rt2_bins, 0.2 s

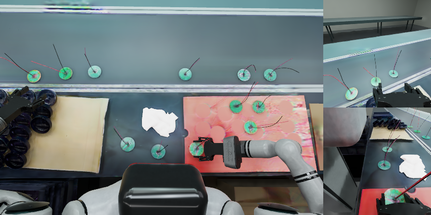R 156 -171 47, 0 69 -73, 100 0 0, 55. L 333 421 193, 76 -31 -57, -37 -93 1, 64. Camera 149 0 863, 21 -3 -98, 1 -100 3

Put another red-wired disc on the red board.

0 127 127 119 128 128 128 126 128 128 128 128 128 128 0
